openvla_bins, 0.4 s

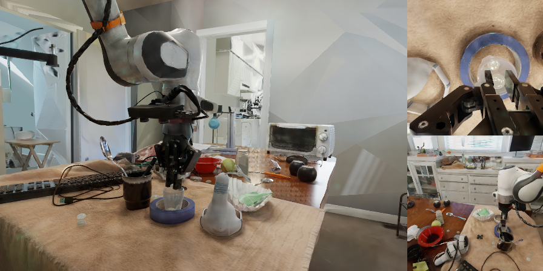R -70 112 535, -8 100 3, -78 -8 62, 18. Camera 244, 3 -100 -9

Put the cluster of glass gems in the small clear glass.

128 128 128 128 128 128 0
